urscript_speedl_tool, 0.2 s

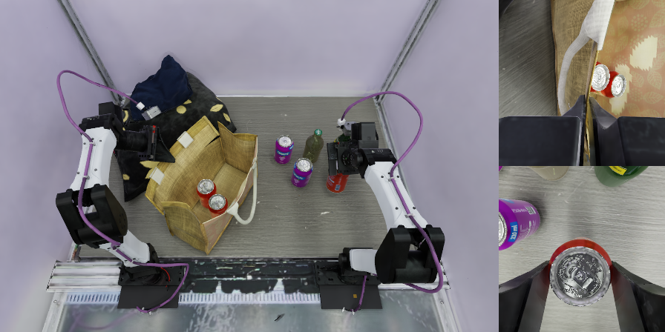R 296 829 481, -5 83 55, 100 -1 10, 66. L -245 761 481, 75 60 27, 66 -63 -41, 4. Camera 971, 0 86 51, 100 0 0

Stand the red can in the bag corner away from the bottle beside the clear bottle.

speedl(in_tool([-0.092, 0.006, 0.088, -0.02, -0.04, 0.03]), a=5) # right
rq_move(186) # right
speedl(in_tool([0.000, 0.000, 0.000, 0.00, 0.00, 0.00]), a=5) # left
rq_move(255) # left
